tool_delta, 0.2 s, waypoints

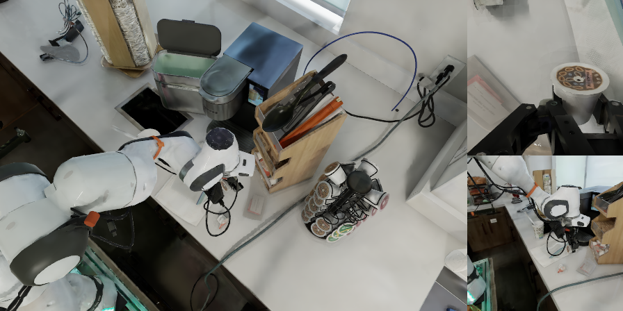R -14 1003 407, 7 100 6, -59 -1 80, 34. Camera 1056, 0 89 46, 100 0 0

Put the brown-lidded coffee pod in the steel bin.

R497509449500499498466
